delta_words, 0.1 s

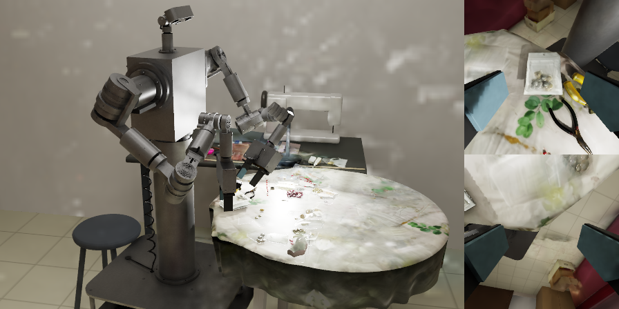R -21 749 1583, 0 100 0, 16 0 -99, 81. L 58 768 1832, -57 74 -34, -53 -1 85, 82. Camera 869, 0 34 94, 100 0 0

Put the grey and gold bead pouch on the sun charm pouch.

done
